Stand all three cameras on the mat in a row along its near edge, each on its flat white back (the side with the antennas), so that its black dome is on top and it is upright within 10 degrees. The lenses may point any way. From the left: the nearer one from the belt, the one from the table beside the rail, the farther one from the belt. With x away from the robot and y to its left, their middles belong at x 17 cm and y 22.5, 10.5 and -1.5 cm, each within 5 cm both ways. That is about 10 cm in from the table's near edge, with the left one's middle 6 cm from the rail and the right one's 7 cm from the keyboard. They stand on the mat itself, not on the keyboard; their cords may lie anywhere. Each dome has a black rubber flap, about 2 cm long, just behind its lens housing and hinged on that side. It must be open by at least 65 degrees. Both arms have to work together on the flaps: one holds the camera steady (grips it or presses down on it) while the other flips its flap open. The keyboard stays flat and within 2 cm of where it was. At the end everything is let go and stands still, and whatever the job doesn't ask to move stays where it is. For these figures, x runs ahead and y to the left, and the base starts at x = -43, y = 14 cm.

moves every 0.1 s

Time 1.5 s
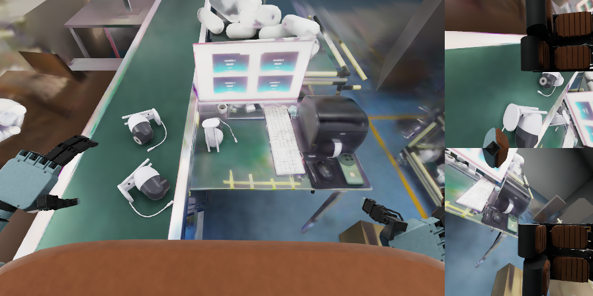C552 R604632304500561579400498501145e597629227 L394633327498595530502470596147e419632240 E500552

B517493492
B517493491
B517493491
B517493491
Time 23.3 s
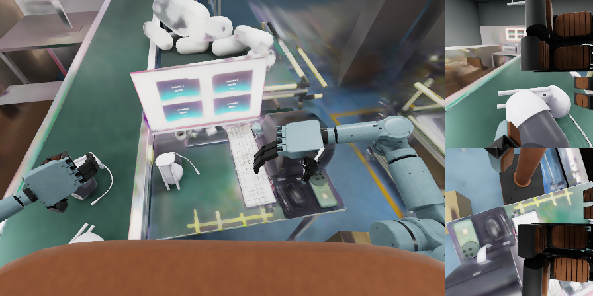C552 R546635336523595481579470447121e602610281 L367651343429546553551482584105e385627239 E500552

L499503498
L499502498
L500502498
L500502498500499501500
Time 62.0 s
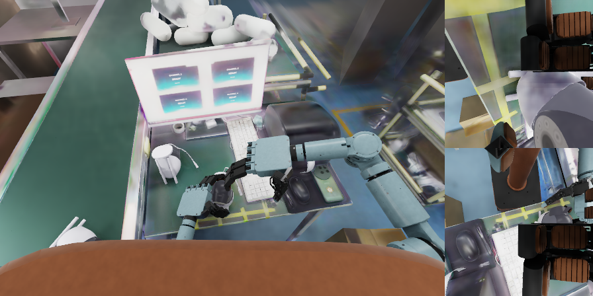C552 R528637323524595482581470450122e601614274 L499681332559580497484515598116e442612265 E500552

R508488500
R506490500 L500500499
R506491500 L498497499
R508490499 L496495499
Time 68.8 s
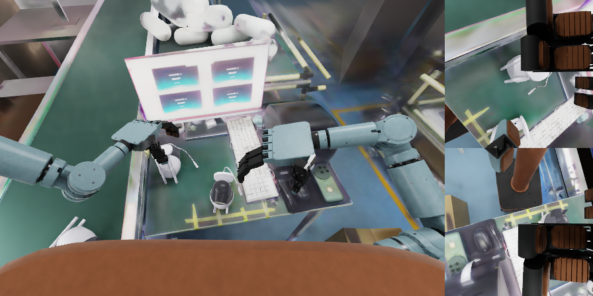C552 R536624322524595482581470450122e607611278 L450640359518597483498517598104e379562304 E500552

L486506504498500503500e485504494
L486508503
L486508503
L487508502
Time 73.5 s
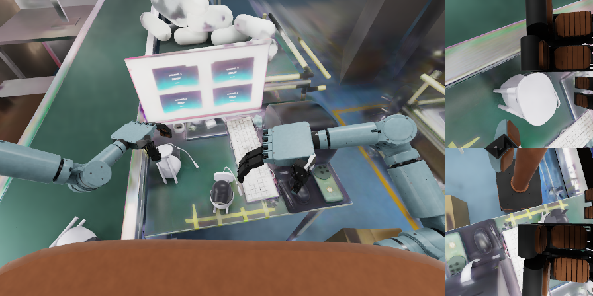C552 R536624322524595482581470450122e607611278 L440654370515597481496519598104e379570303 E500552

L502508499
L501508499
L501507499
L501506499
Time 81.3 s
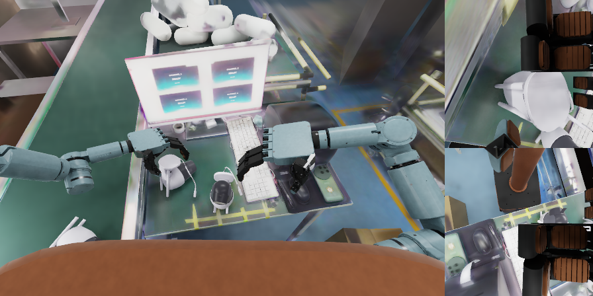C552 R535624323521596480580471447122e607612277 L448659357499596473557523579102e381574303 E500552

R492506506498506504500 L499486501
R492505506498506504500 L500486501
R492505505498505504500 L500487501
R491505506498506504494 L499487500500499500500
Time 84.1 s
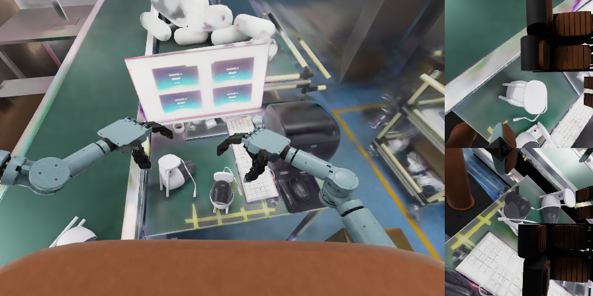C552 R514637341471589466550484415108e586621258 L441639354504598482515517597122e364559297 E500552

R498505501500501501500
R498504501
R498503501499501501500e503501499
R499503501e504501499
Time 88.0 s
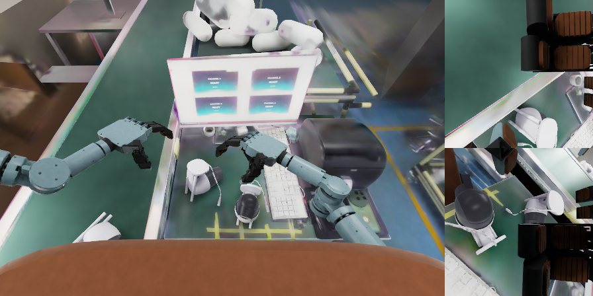C552 R509641342465588467546485412108e581621256 L438638354504598482516517597122e360558298 E500552

B510508520
B511508520
B511508520
B511507521
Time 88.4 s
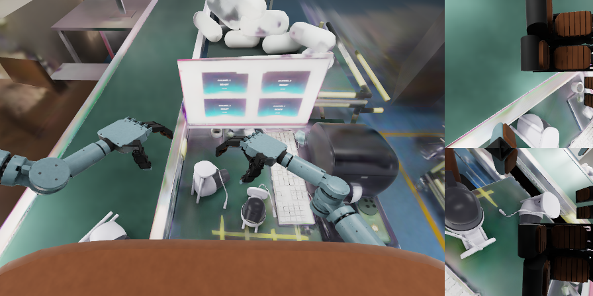C552 R508647340466588467547485413108e580626255 L437643352504598482516517597122e360563295 E500552

B510507521
B510507521
B510508521
B511508521
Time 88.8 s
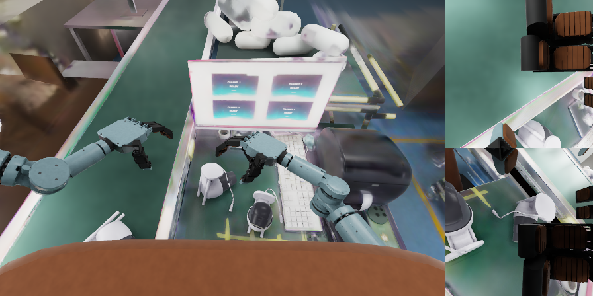C552 R511643341466588467547485413108e584623256 L440640353504598482516517597122e363560296 E500552

B511508521
B511507521
B510507521
B510507520
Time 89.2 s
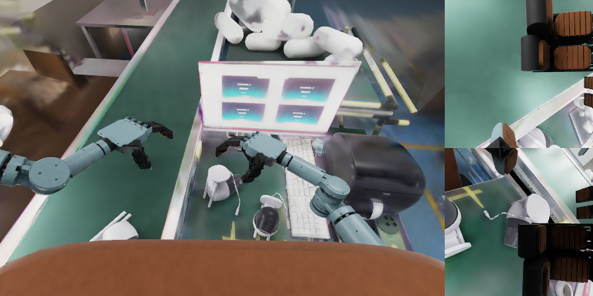C552 R512643342465588467546485413108e584623256 L441640354504598482516517597122e363560298 E500552

B510508520
B511508521
B511508521
B511507521
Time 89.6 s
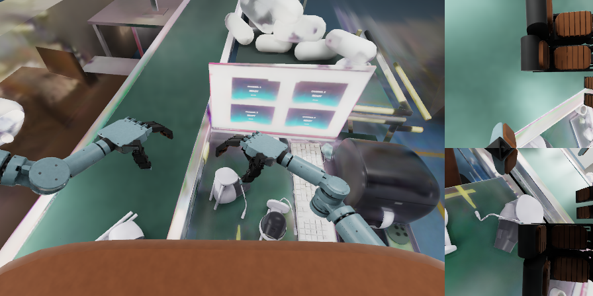C552 R510642343465588467547485413108e582622257 L439639355504598482516517597122e362559299 E500552

B508505515
B505503509
hold
hold
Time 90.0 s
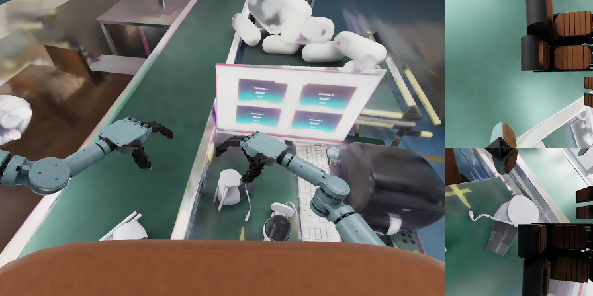C552 R512642340466588466547485413108e586622255 L441639351504598482515517597122e364559294 E500552

hold
hold
R500506500
R500512500
R500514499500499501500
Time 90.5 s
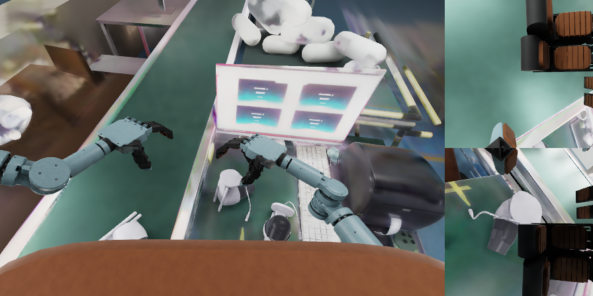C552 R513646340466588467548486413108e585622255 L441639351504598482515517597122e364559294 E500552

R500513499
R500513499500498501500
R500512499
R500511500
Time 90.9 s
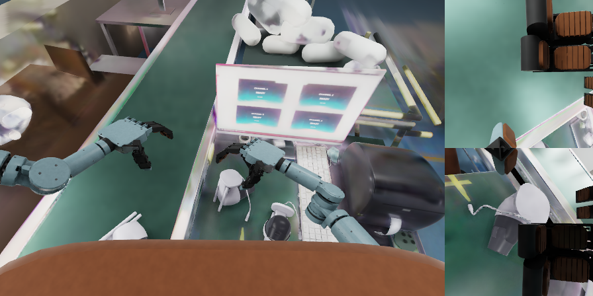C552 R513651340466588467550486414108e584621256 L441639351504598482515517597122e364559294 E500552

R500510500
R500509500
R500508500
R500507499
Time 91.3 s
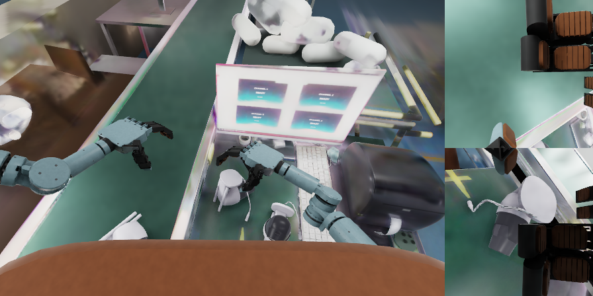C552 R513655340466588466550486414108e584621257 L441639351504598482515517597122e364559294 E500552

R499506499
R499506500
R500506500e505500504
R500505500e505500503
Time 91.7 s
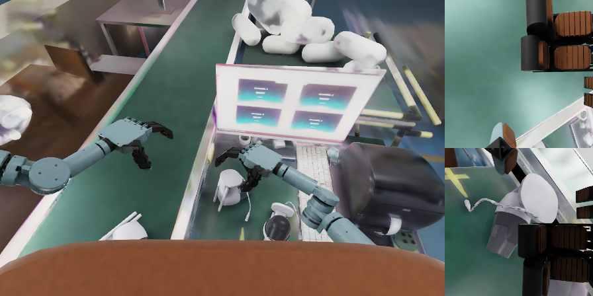C552 R512657340465588467550487414108e584621258 L441639351504598482515517597122e364559294 E500552

R500506499
R500504500
R500503500
R500503500
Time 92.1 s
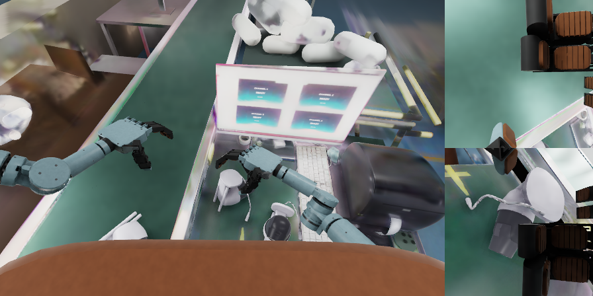C552 R512659339466588466550486414108e584621258 L441639351504598482515517597122e364559294 E500552

R500503500
R500503500
R500503500
R500502500
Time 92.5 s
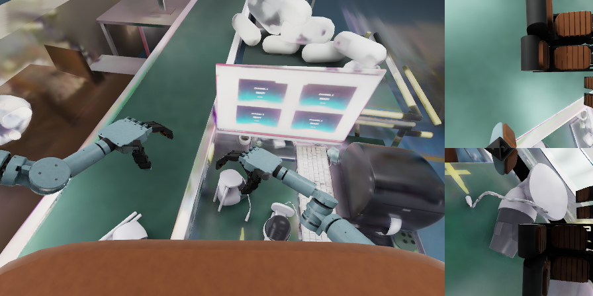C552 R512660339466588466550486414108e584621259 L441639351504598482515517597122e364559294 E500552

R500502499
R499502499
R499503500
R499502500
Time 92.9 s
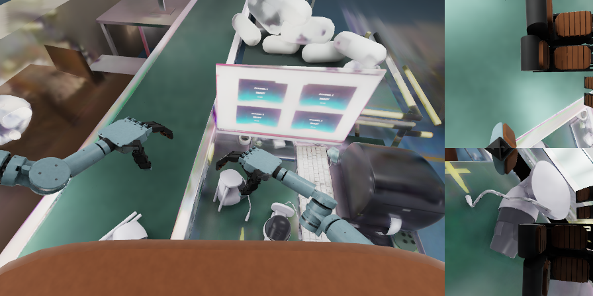C552 R512661339466588466550486414108e584621259 L441639351504598482515517597122e364559294 E500552

R499502499
R499503499
R499502499
R499502499
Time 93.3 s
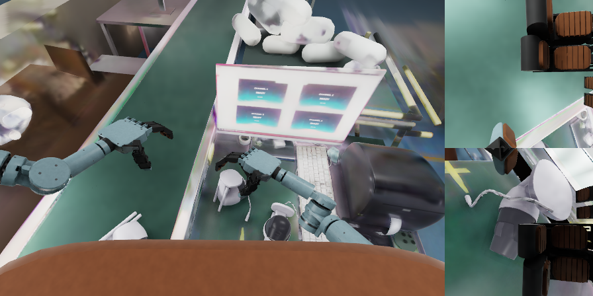C552 R512662339466588466550486414108e584621259 L441639351504598482515517597122e364559294 E500552

hold
hold
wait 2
R500501501500499500479
R499501501500499500479
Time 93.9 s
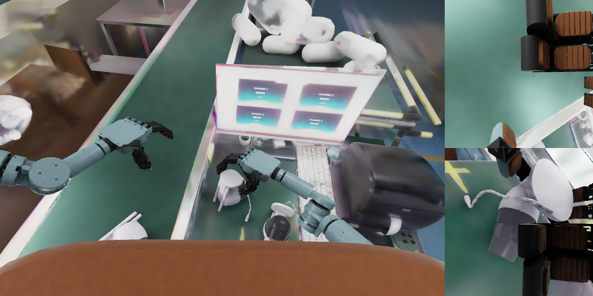C552 R511662339466588466550487415086e584620259 L441639351504598482515517597122e364559294 E500552

R499501502
R499501502
hold
R499501501500499500480
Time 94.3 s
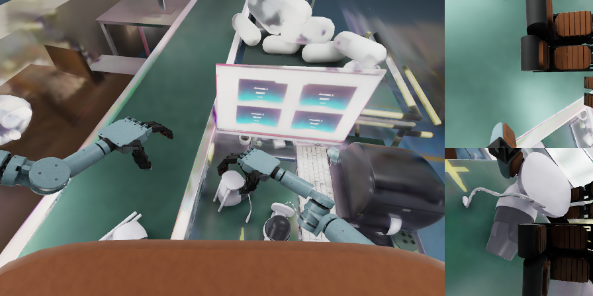C552 R511663339466588466551486415079e584620260 L441639351504598482515517597122e364559294 E500552

R498502501500499500480
R498501501
R498501501
R498501502
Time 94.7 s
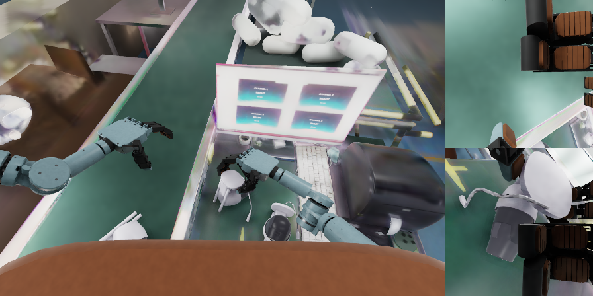C552 R510663340466588466551486415072e584619262 L441639351504598482515517597122e364559294 E500552

R499501501500500500460
R500500501500500500460
R500500500500500500460
R500501500500500500460
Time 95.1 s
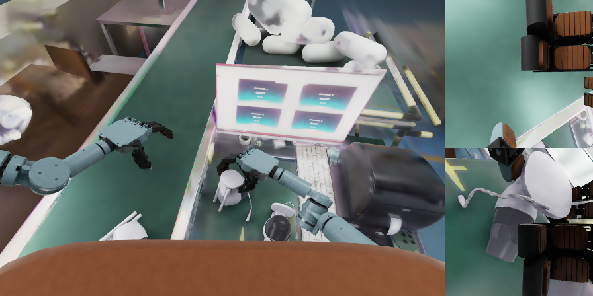C552 R510663340466588466551486415071e583619262 L441639351504598482515517597122e364559294 E500552

R500501500500500500460
hold
hold
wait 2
R500496500
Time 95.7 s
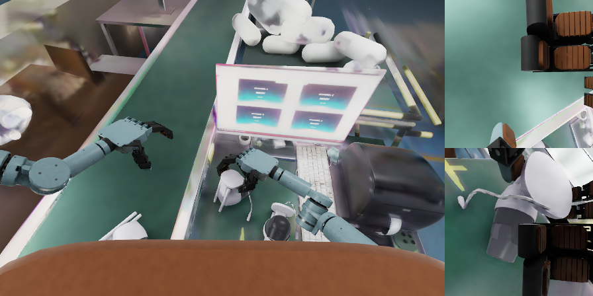C552 R510663340466588466551486415071e583619262 L441639351504598482515517597122e364559294 E500552

R500492500
R500491500
R500491500
R500495500
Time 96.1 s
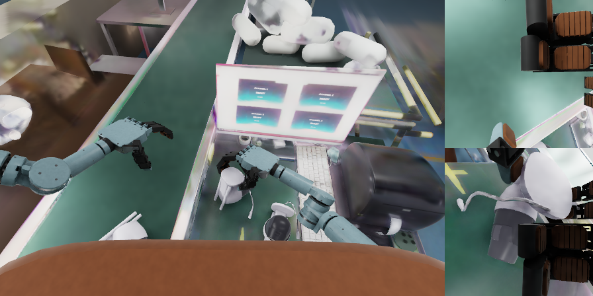C552 R510660340466588466551486415070e584620260 L441639351504598482515517597122e364559294 E500552

hold
hold
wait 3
R501495499502499499490
R503489498503498498490
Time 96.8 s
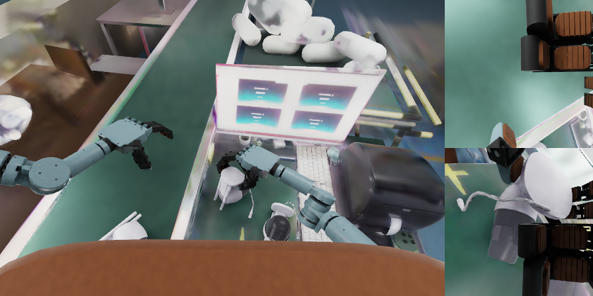C552 R510658340467589467552487415070e584620259 L441639351504598482515517597122e364559294 E500552

R506491496506497495490
R508496494509496492490
R508499492509495492490
R509499493509495492490
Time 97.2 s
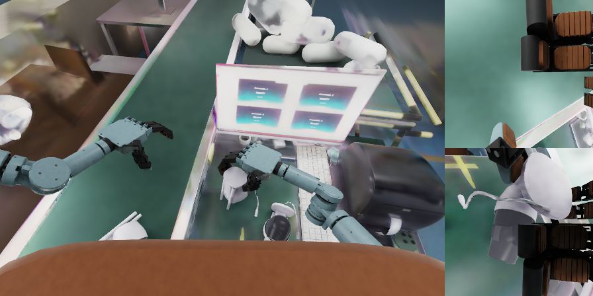C552 R513655337479595477556492417069e587622257 L441639352504598482515517597122e364559294 E500552

R506499496506497495490
R505499496505498496490
R506499495507497494490
R505499496506497494490
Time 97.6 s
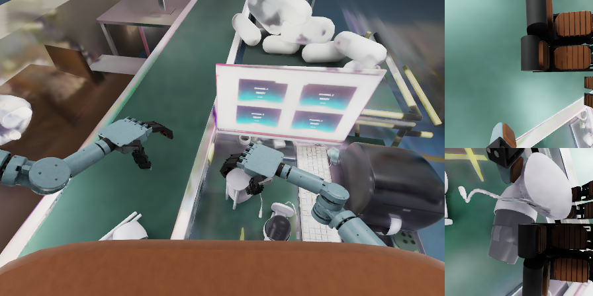C552 R515655335488598485559495419069e589623255 L441639352504598482515517597122e364559294 E500552

R505499496505497495490
R505500496506497495490
R505500496506497496490
R504499496504498497490
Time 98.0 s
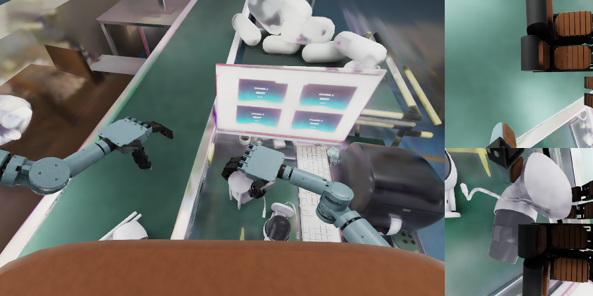C552 R517654333494600492562497422069e591623254 L441639352504598482515517597122e364559294 E500552

R504499497504498496490
R504500498504498496490
R504500498503498497490
R503499498503498498490
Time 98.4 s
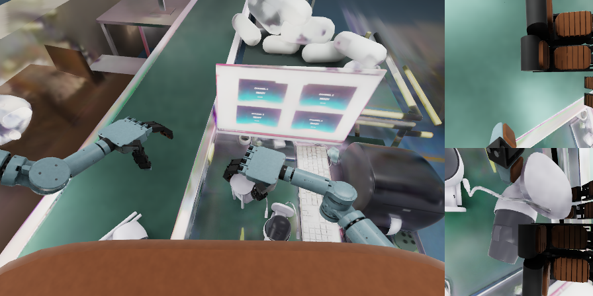C552 R519654332500600497564498423069e593624253 L441639352504598482515517597122e364559294 E500552

R502500498503499498490
R502500498503499498490
R502500498502499498490
R502500499502499498490
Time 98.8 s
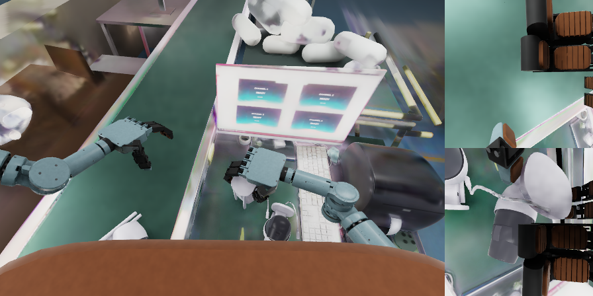C552 R520654331503600501566499424069e594624252 L441639352504598482515517597122e364559294 E500552

R502500499502499498490
R502500499502499498490
R502500499
R502500498502499499490
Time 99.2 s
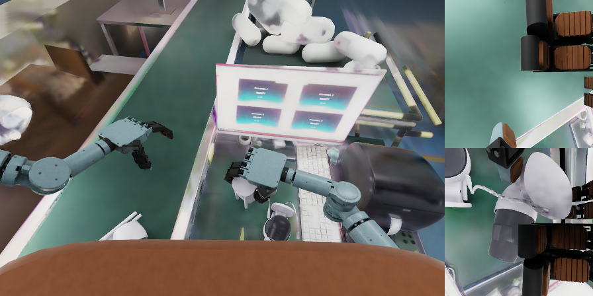C552 R520654331505600504567499425069e595624252 L441639352504598482515517597122e364559294 E500552

R502500498502499498490
R502500499502499498490
R502499499502499498490
R502499499502499498490
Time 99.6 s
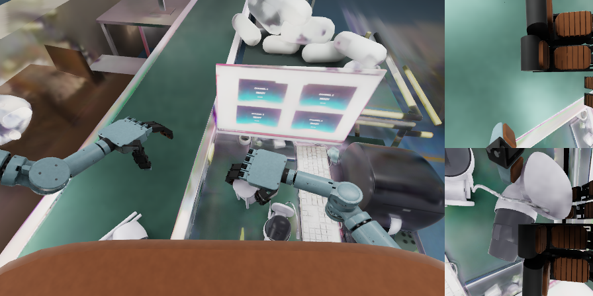C552 R521654330508599506568499426069e596624251 L441639352504598482515517597122e364559294 E500552

R502500499503499498490
hold
hold
hold
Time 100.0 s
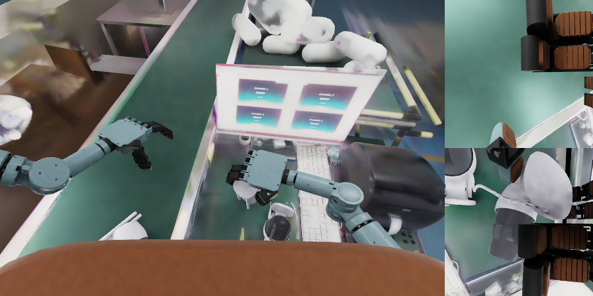C552 R522654330509599508568500427069e596624250 L441639352504598482515517597122e364559294 E500552

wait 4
R501501497505497496490
R502502494510495492490
R502503494511495492490
R503503494511495492490
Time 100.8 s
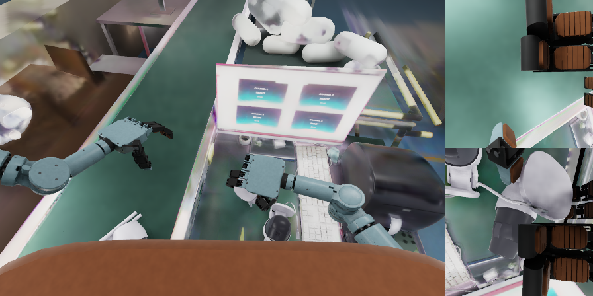C552 R522654328517596521572502431069e597625249 L441639352504598482515517597122e364559294 E500552

R502505494509496492490
R502507494508497493490
R501510496505498496490
R499513497502499498460
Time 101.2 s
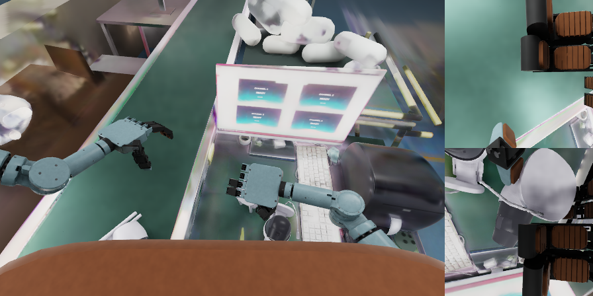C552 R523657326525591533576503435067e598625246 L441639352504598482515517597122e364559294 E500552

R499510498501500499460
R496507494504500497460
R493507491508500494460
R494505492506500496460
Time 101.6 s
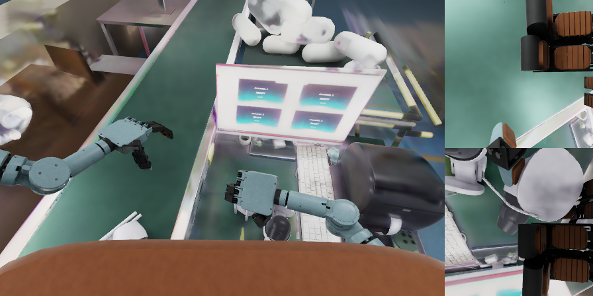C552 R522661324530587540576503435063e597626242 L441639352504598482515517597122e364559294 E500552

R494505491506500496460
R493506490509500493460
R493506490507499494460
R494507490507499495460
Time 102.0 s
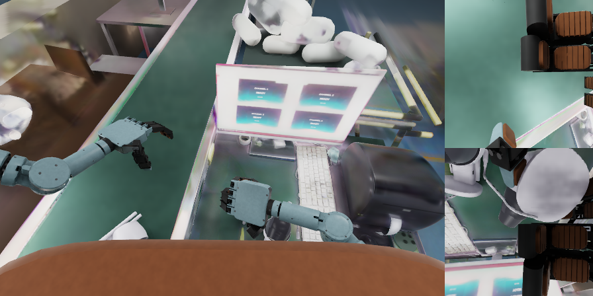C552 R519662321537578551577505436056e594626236 L441639352504598482515517597122e364559294 E500552

R494509490509499494460
R494508490506499495460
R495509490506499495460
R496510491509498494463
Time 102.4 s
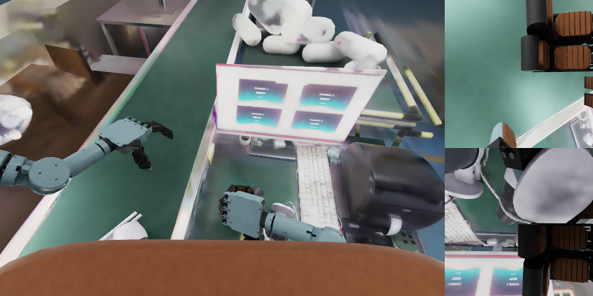C552 R517665318542569559578506438030e593626231 L441639352504598482515517597122e364559294 E500552

R496510490507498495476
R498511490505498495482
R499511491505497495482
R500512492505497496483
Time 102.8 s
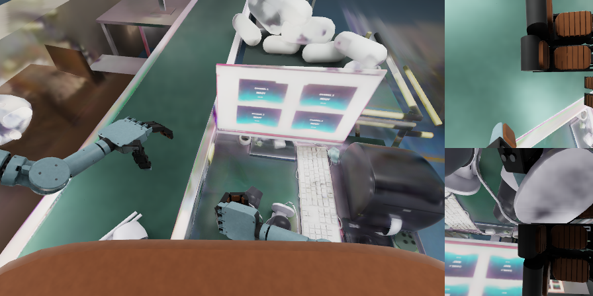C552 R515667315543556571582509443024e592625226 L441639351504598482515517597122e364559294 E500552

R500500500500500500490
R500500500500500500490
R499497499
R498494497
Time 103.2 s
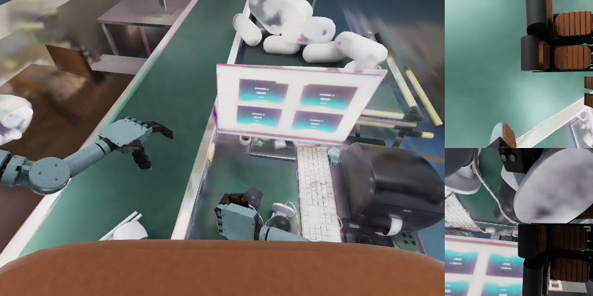C552 R515667314544555571582508443025e592625226 L441639352504598482515517597122e364559294 E500552

R500495499
R500498500
hold
hold
R500497501499501501490
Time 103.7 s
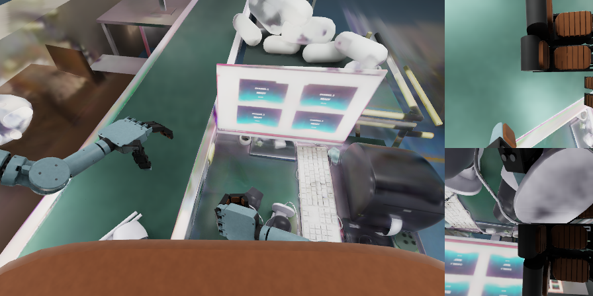C552 R515666314544556570582507443025e592625226 L441639352504598482515517597122e364559294 E500552

R500493502498502502490
R500495505495503503490
R501498508492505505490
R501498510492506506490
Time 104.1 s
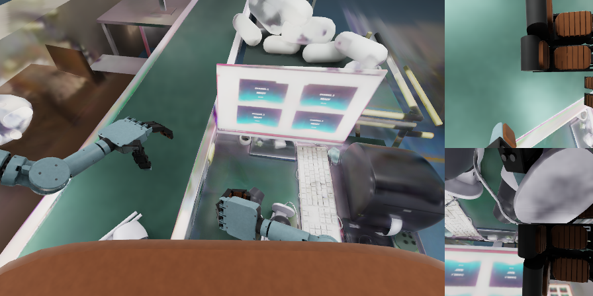C552 R516665316545565561577506437025e591625227 L441639352504598482515517597122e364559294 E500552

R500499509492506506490
R500500505495504503490
R500500504495503503490
R500500506494504504490
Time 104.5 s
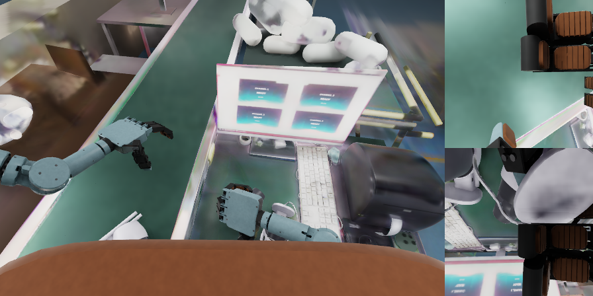C552 R516665318544574551573504432025e589625230 L441639352504598482515517597122e364559294 E500552

R500500506495504504490
R500500505495503504490
R501501505495503503490e503501508
R501501505496503503490
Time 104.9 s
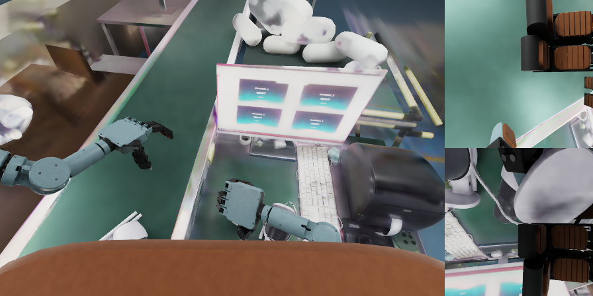C552 R515665320542580543569503428025e588625232 L441639352504598482515517597122e364559294 E500552

R500500504497503502490
R500501503496503502490
R500501504497502502490
R500501503497502502490
